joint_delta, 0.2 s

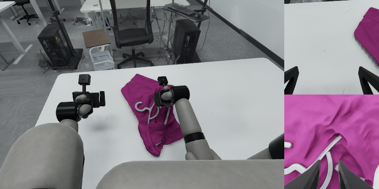R joints 10 -9 -16 -109 -6 68 0, 553 -24 73, 56 21 -80, 21 -97 -11, 27. L joints 21 21 17 -136 18 58 -6, 519 297 151, 80 -1 -60, 0 -100 1, 89. Torso joints 708. Base. Camera 66 61 653, 68 1 -74, 0 -100 -1

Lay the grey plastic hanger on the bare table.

R512506500525500462498501
